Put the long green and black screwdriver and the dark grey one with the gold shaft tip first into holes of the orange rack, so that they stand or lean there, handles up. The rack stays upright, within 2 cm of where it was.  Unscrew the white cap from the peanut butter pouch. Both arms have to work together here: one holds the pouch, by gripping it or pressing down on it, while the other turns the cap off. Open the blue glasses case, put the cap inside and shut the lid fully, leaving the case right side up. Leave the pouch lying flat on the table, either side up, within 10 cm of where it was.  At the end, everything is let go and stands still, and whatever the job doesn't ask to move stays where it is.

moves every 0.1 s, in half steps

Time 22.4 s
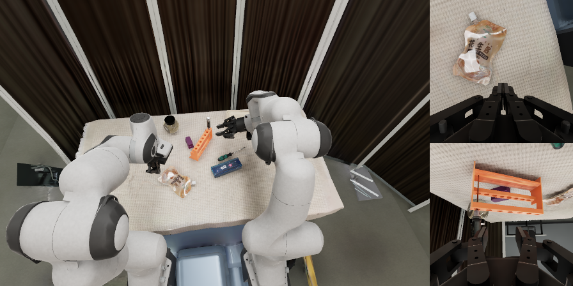C555 R498749442412547508490499400040e549637349 L430743380500599489473490404001e425620284

R460522407494488485500 L540594541491528493499
R458526407496486483500 L540594543491528493499
R458526407496486483500 L540596543491528493499
R458526409496486483500 L540596543491528491499
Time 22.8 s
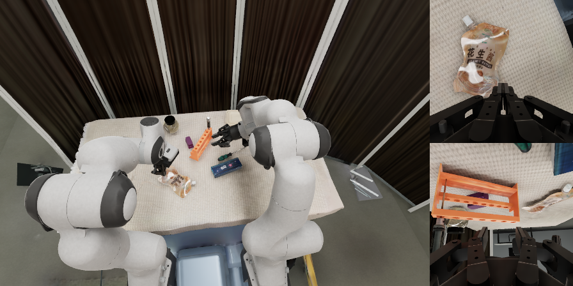C555 R492753429415553500498496400040e546634345 L434756383499599486459487410001e426620300

R457528411496488483500 L540594541491526491499
R457530411496488483500 L536590538491524491499
R457530413496488485500 L534586536493522491499
R457532413496488485500 L529576531493520491499
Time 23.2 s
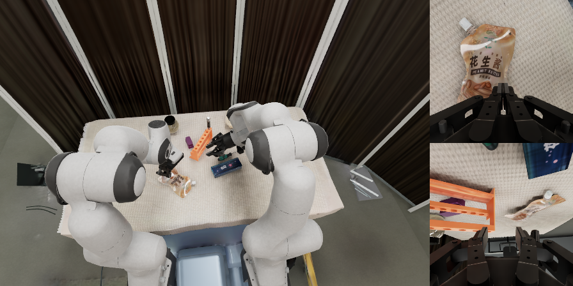C555 R485758416420559493505494400040e543632341 L437767387500598482448484416001e428623314

R459532415496486485500 L525566525495516491499
R459534417496486485500 L522558522495514493499
R459534419494488483500 L518540518497510494499
R457536419494488483500 L514526516499506494499
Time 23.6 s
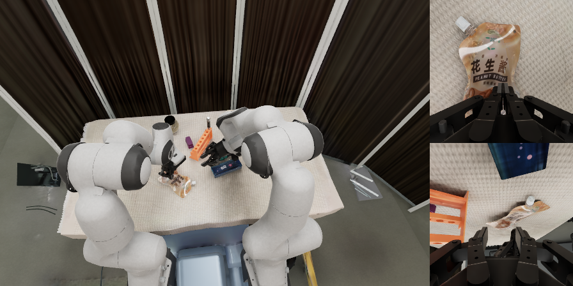C555 R478763404425564485513492401040e540631340 L439774388500598479443482420001e429626322

R457536419494488483500 L513516513501504494499
R470524442493492487500 L513510513
R475524451493494489500 L511508511
R480524460495496489500 L511508511
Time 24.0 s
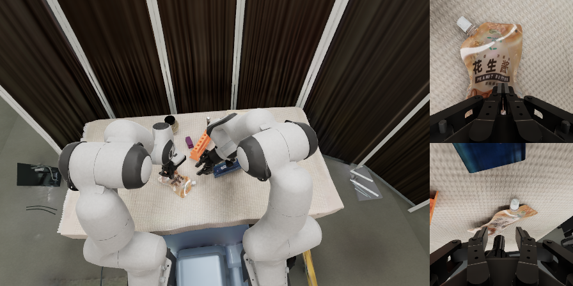C555 R473768395429568479519489402040e537631339 L439775389501598479442483421001e429627323

R482528462495496489500 L509510509
R480528462495496491500 L507510507
R481526470495498491500 L504508502
R484526476495498493500 L502504502
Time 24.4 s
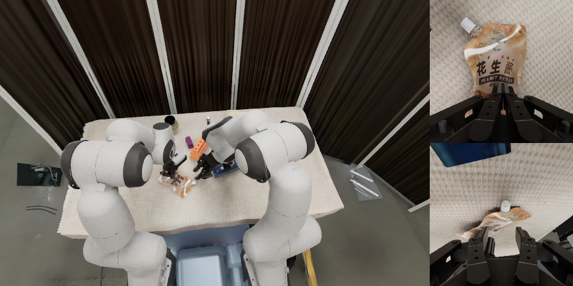C555 R470770389432570477522489403040e535631338 L440776390502598479441484421001e429628325

R488528485495500493500
R491530487493500493500
R491532489493500493500
R491534489493500493500
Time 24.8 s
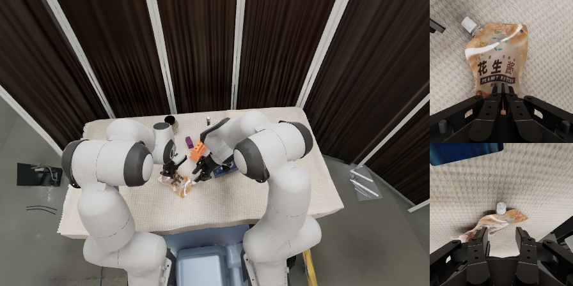C555 R470772387434570475523488404040e534632339 L441776390502598479441484421001e429628325

R489534491495500493500 L498498498
R489532493495500493500 L498498498
R488526497494502495500 L498498498
R490520501496502496500 L498498498
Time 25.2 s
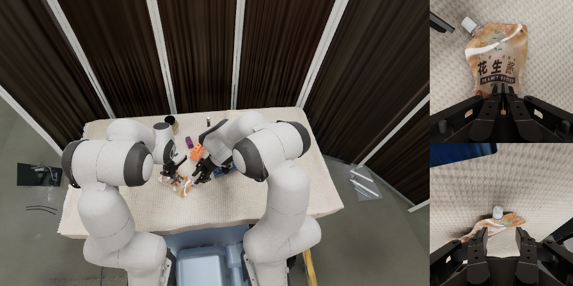C555 R469774386435571474524487404040e534633340 L441776390502598479441484421001e429628325

R492518503496502496500 L498498498
R491516505 L498498498
R492516503 L498498498
R491514505 L498498498
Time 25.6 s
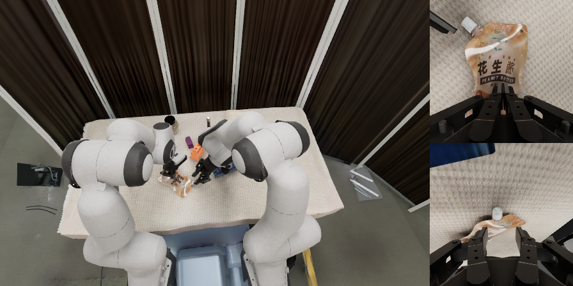C555 R469775385436572473524486404040e533633340 L441776390502598479441484421001e429628325

R493512505 L498498498
R497508508 L498498498
R501504506 L498498498
R504500504 L498498496
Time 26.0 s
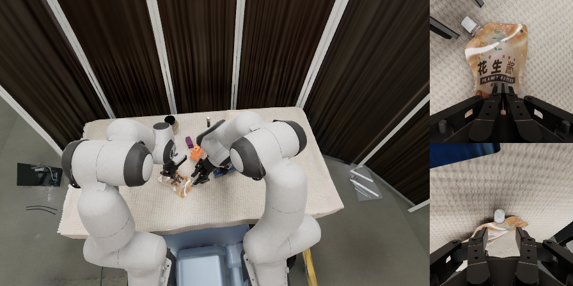C555 R468776386436572473523485404040e532634341 L441776390502598479441484421001e429628325

R502496502 L498498496
R500494498 L500498496
R498494498 L500498496
R498494496 L500498496
R500494496 L500498496
R500494498 L500498496
R500494498 L500498496
R500494498
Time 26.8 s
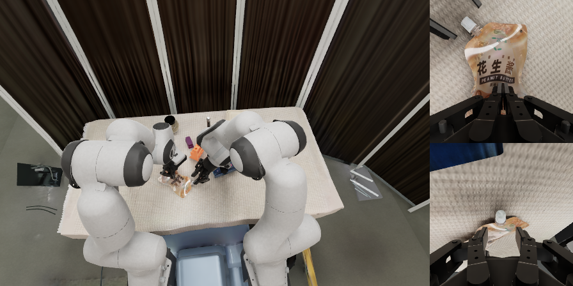C555 R468777386436572473523485404040e532634342 L440776390502598479441484421001e429628325

R500494498
R500494498
R500494498
R502496498
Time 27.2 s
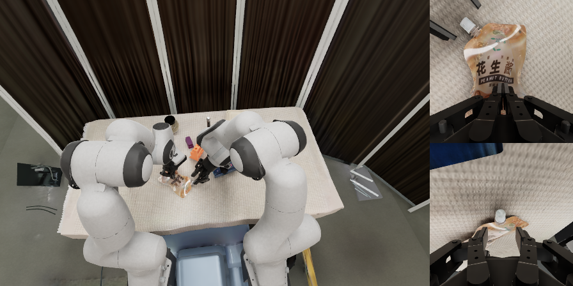C555 R468776386436572473523485404040e532634342 L440776390502598479441484421001e429627325

R502496498
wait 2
R502500496
R504502496
R504502496
R500512500500502502500 L500510500
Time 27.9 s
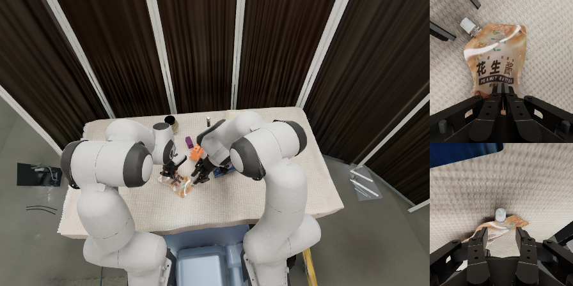C555 R468776386436572473523485404040e532634341 L440776390502598479441484421001e429627325

R494522503502502504500 L500518500500498502499
R489528505 L500524498
R487536507502502504500 L500530496
R487542509503502506500 L502534500
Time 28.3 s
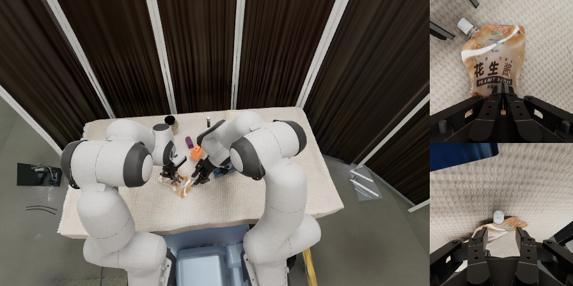C555 R468777386436572473523484404040e532634342 L440777389502598479441484421001e429628325

R485544512503502506500 L504538502
R484540516504504504500 L503538506
R484536518506504505500 L503538506
R486532517504504502500 L503532508
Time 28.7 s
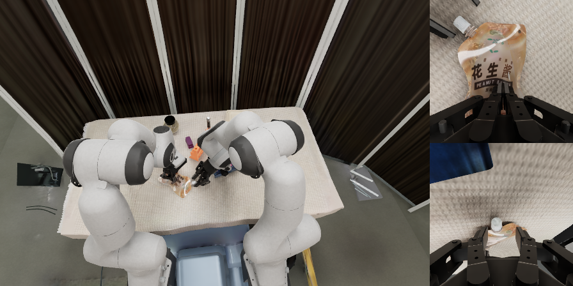C555 R469780384436571472523483404040e531636344 L440780388502598479441484421001e429629327

R489528513 L503526508
R491526509504502502500 L503520508
R491524511 L503520508
R491524511 L503520508
R491522511 L503520508
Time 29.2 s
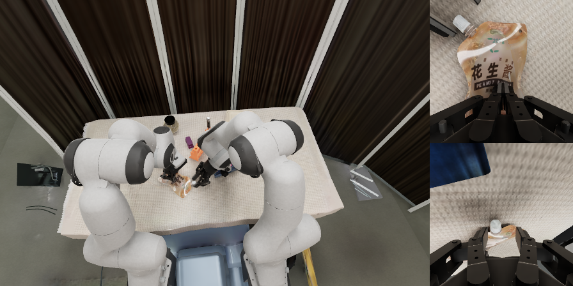C555 R469781384436571472523483404040e531636344 L440780388502598479441484421001e429629327

R491522511 L503518508
R491522511 L503516508
R491522511 L503514508
R489520511 L503512506
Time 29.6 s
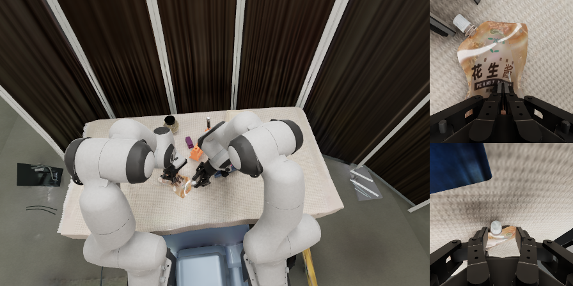C555 R469781384436572472523484404040e531637345 L440781388502598479441484421001e429629328

R489514511 L503512506
R489508509 L503512506
R491502509 L503512506
R496500504 L503512506
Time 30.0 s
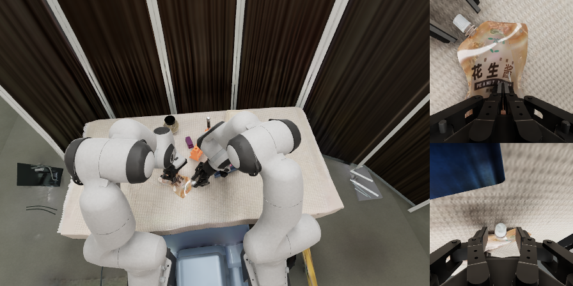C555 R467783386435571474523485404040e530638346 L440781388502598479441484421001e429629328

L503512506
L503512506
L503512506
L503512506
R502500498498500500460 L503512506
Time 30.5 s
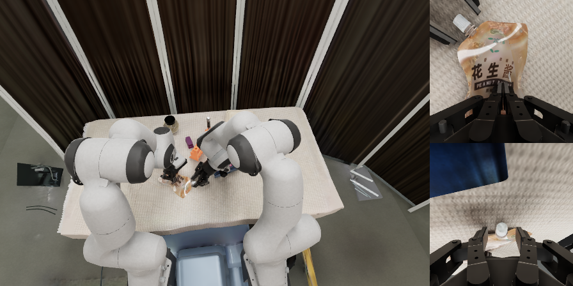C555 R467783386435571474523485404039e530638347 L440781388502598479441484420001e429629328

R502500498498500500460 L503512506
R502500498498500500461 L503512506
R502500496498500498476 L503512506
R502500498500500498485 L503512506
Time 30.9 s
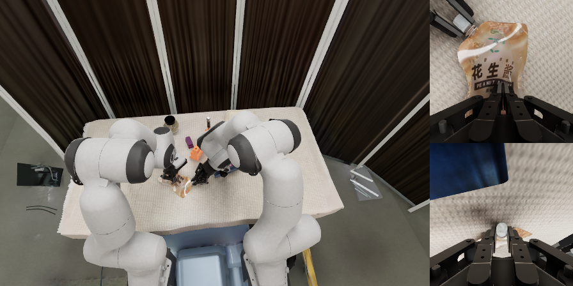C555 R467783386435571474522485404015e531638347 L440781388502598479441484420001e429629328

R502500498500500498485 L503512506
R502500498500500498485 L503512506
L503512506
L503512506
L503512506
L503512506
R505494490502498500490 L503512506
R510488485506496501490 L503512506
R510486485512494501490 L503512506
R512484485518492500490 L503512506
R512482485526492503490 L503512506
R512480485532492503490 L503512506
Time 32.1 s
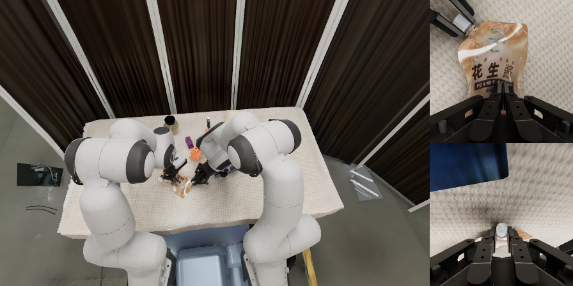C555 R467783386435573478524492403015e530637345 L440781388502598479441484420001e429629328

R512478485538490504490 L503512506
R512478485542488507490 L503512506
R509476487546488507490 L503512506
R509474487548486507490 L501512506
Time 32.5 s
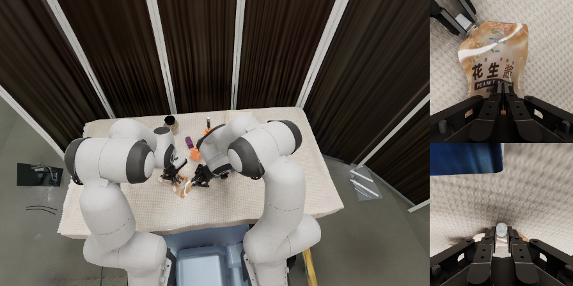C555 R467783385434574490528512405015e530636343 L440781388502598479441484420001e429629328

R507472487549486507490 L501512506
R508470485551484508490 L501512506
R505468487553484510490 L501512506
R505466487555486512490 L501512506
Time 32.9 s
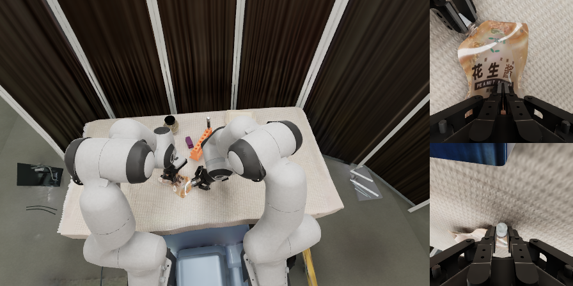C555 R468783385431572504532536412015e530634341 L440781388502598480441485420001e429629328

R505466489555486512490 L501512506
R507466491555486512490 L501512506
R507468491553486510490 L501512506
R507470493551488510490 L502512504
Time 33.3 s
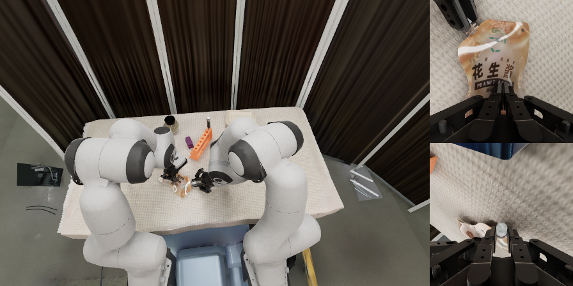C555 R468782384428567518534557425015e530634340 L441781388502598480441485421001e429629328

R505472490547488509490 L502512504
R505476490545490509490 L500512504
R505478492544490507490 L500512504
R505482492542490507490 L500514504
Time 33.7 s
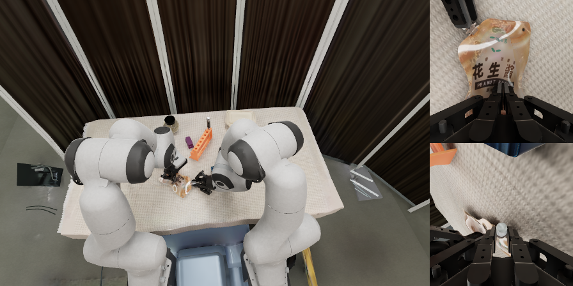C555 R468782384425560527535572440015e530634340 L441781389502598480441485421001e429629328

R503486494540490506490 L500514504
R500490496536490506490 L500514504
R498490498528492505490 L500514504
R494490497517496506490 L500514502
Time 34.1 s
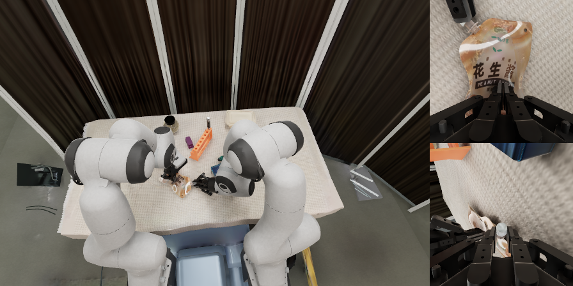C555 R469782383423555532537580452015e530634341 L441781389502598480441485421001e429629328

R496488502511498505490 L500514504
R501486506510500505490 L500514504
R509482511510500505490 L500512504
R515480512510500505490 L500512504
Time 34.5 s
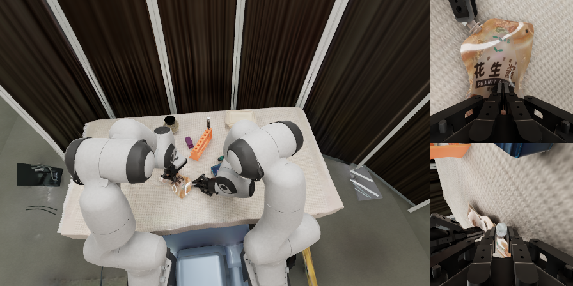C555 R469782383422555532537580453015e530635341 L441781389502598480441485421001e429629328

R515480512510500505490 L500512504
R523474513508500505490 L500514502
R529466513508498505490 L500512502
R523464511508498505490 L500512502
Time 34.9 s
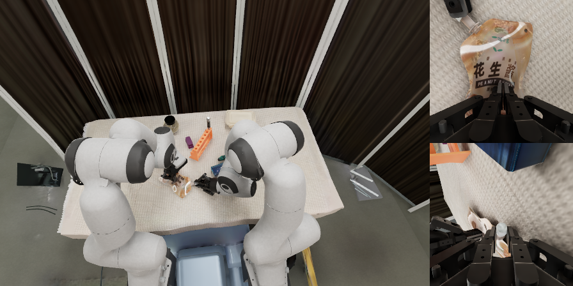C555 R471782384423555533537580453015e531634341 L441781389502598480441485420001e429629328

R519464510508498505490 L500512502
R511464507507498507490 L500512502
R505464507507498507490 L500512502
R505466507507498507490 L500512502
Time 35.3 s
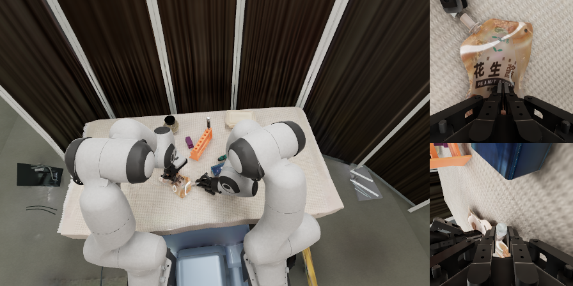C555 R473782384423555533537580454015e531634341 L441781389502598480441485420001e429629328

R505466507505498507490 L500512502
R505470507505500507490 L500512502
R504478504 L500512502
R502486500 L500512502
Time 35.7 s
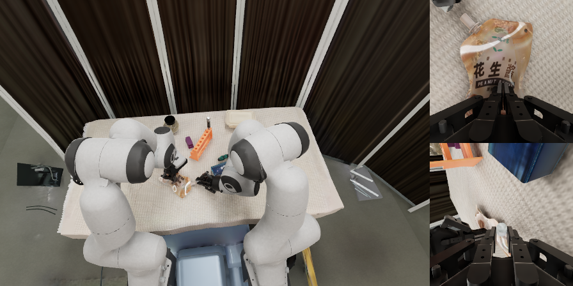C555 R474778385422552534535583456015e532632338 L441781389502598480441485420001e429629328

R500496498 L500512502
L500512502
R498506500 L500512502
R498506502 L500512502
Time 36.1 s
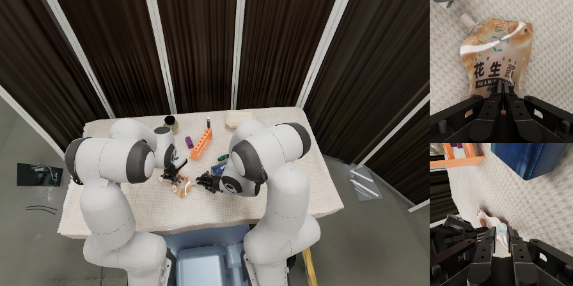C555 R474777385421551534535583456015e533631337 L441781389502598480441485420001e429629328

R498506502 L500512502
R498506502 L500512502
R498506502 L500512502
R498506502 L500512502
R498506502 L500512502
R498506502 L500512502
R498498502 L500498502
R498490502 L500484502
R498476502 L500464502
R498462502 L500444502
R508452521490508499490 L498446500
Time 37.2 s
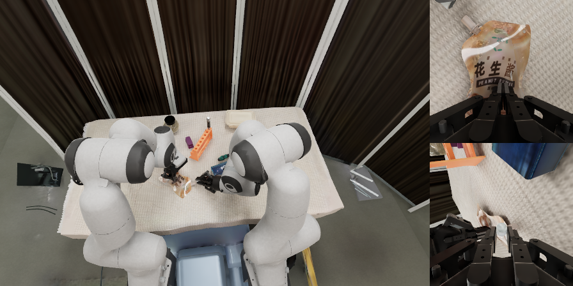C555 R474776385421551534534582454015e533631336 L441780390502598480441485420001e429629328

R518444536480516498490 L498448498
R531438550472526499490 L499456494
R540434559468532501490 L497464492
R548434558468534501490 L497468492
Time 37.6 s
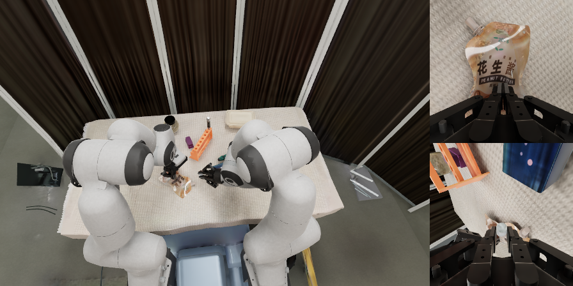C555 R477770390424555535528575441015e535628331 L441778390502598480441485420001e429628326

R557438552466536500490 L497470490
R561440545466538500490 L497472494
R566442539468540503490 L496476496
R569442532470540503490 L496486496
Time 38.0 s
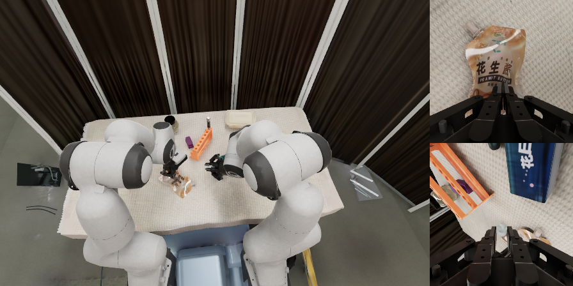C555 R486763399431562537512560421015e539624323 L441774390502598479442484420001e429627323

R574444526470540503490 L496498496
R578446519470540503490 L502484498502494500540
R581446511470542503490 L508464501504486500540
R578452502474540503490 L531446509506478499540
